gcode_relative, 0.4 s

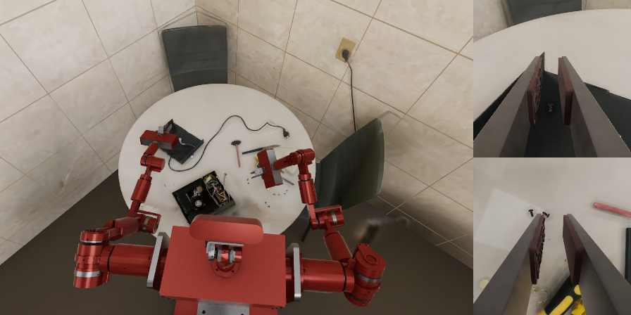R 476 -86 72, 17 46 -87, 89 31 34, 15. L 729 379 68, 92 -10 -37, -11 -99 0, 12. Camera -119 -17 1225, 51 2 -86, 7 -100 3

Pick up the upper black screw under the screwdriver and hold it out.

T1 G91 G1 X6.1 Y22.3 Z-32.5 A-19.4 B-3.4 C23.7 S14.0
T2 G91 G1 X0.0 Y0.0 Z0.0 A0.0 B0.0 C0.0 S11.0
